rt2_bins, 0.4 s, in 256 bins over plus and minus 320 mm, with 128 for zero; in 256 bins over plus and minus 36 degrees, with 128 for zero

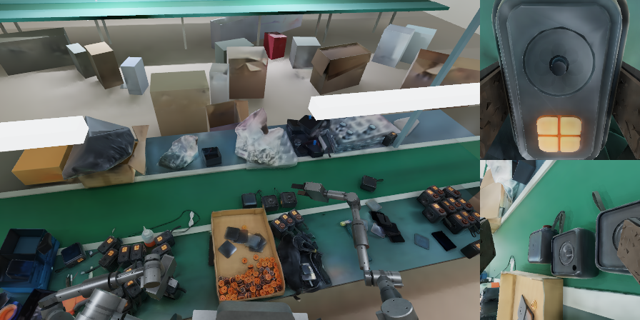R 739 -290 154, 48 75 -45, 12 -57 -82, 78. L 233 337 75, 0 -1 -100, -96 26 -1, 53. Camera -120 46 1252, 70 -1 -71, 2 -100 3

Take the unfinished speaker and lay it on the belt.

0 128 128 128 128 128 128 1 128 127 135 127 129 130 131
